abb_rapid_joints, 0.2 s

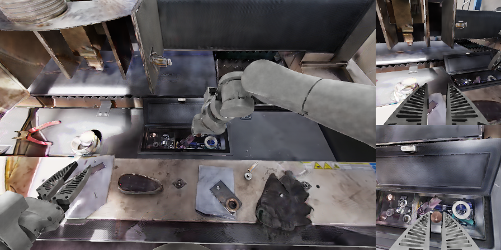R joints 45 -25 -116 -64 150 -38 -33, 667 -65 30, 31 19 -93, 6 -98 -18, 23. L joints 95 25 -26 -145 -34 33 -7, 478 285 121, 92 -21 -34, -22 -98 0, 39. Camera 279 -31 616, 59 1 -81, 2 -100 0
T_ROB_R: MoveAbsJ [44.9,-24.6,-116.5,-64.3,150.4,-37.8,-33.5], vmax, fine, tool0;
T_ROB_R: g_MoveTo 23.4;
T_ROB_L: MoveAbsJ [95.5,24.7,-26.2,-145.1,-34.0,33.2,-7.1], vmax, fine, tool0;
T_ROB_L: g_MoveTo 39.0;

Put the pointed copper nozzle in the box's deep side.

T_ROB_R: MoveAbsJ [37.3,-19.7,-113.6,-53.8,144.0,-40.1,-29.3], vmax, fine, tool0;
T_ROB_R: g_MoveTo 17.3;
T_ROB_L: g_MoveTo 39.5;
